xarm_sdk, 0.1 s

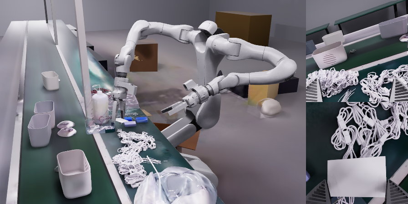R 561 6 92, 18 21 -96, 65 70 28, 97. L 367 265 200, 93 1 -36, -10 -95 -30, 119. Camera 959 1686 819, -32 -88 -34, -94 34 0
right.set_servo_cartesian([561.0, 5.8, 91.8, 163.6, -0.6, 137.4])
right.set_gripper_position(689)
left.set_servo_cartesian([366.8, 265.4, 200.5, -140.0, -62.3, -42.8])
left.set_gripper_position(844)

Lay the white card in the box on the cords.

right.set_servo_cartesian([580.7, -13.6, 101.1, 164.8, -2.3, 126.8])
right.set_gripper_position(673)
